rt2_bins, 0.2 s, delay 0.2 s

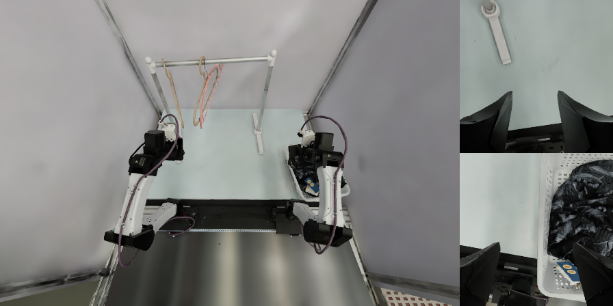R 214 -310 231, 57 11 -81, 19 -98 1, 87. L 233 274 281, 75 -10 -66, -12 -99 2, 55. Camera -168 16 950, 51 1 -86, 1 -100 -1

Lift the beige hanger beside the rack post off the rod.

0 128 128 128 128 128 128 0 135 117 150 131 110 142 140
